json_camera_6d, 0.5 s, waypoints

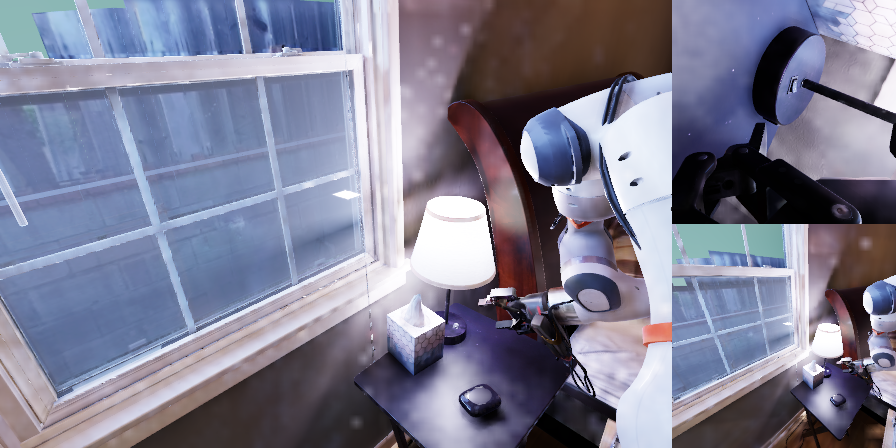R 421 251 901, -63 31 71, -63 -74 -24, 88. Camera 728, -9 -92 -39
{"arm": {"position": [0.421, 0.251, 0.901], "rotation": [-0.449, 0.601, -0.661, -0.633, -0.736, -0.239], "gripper": 0.088}}

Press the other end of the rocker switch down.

{"arm": {"position": [0.421, 0.245, 0.898], "rotation": [-0.455, 0.601, -0.657, -0.613, -0.747, -0.258], "gripper": 0.088}}
